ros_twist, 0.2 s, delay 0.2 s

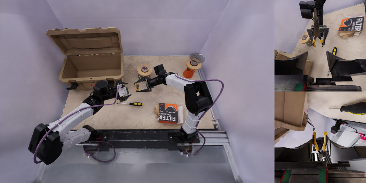R 309 5 149, -8 88 -47, -86 -30 -40, 55. L 268 64 190, 43 -87 -25, -86 -30 -42, 70. Camera -110 11 854, 48 -1 -88, 0 -100 1

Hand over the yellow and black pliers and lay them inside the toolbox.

right_twist: {linear: {x: 0.000, y: 0.002, z: 0.000}, angular: {x: 0.00, y: 0.00, z: 0.00}}
right_gripper: {position: 0.015}
left_twist: {linear: {x: 0.000, y: 0.000, z: 0.000}, angular: {x: 0.00, y: 0.00, z: 0.00}}
left_gripper: {position: 0.070}
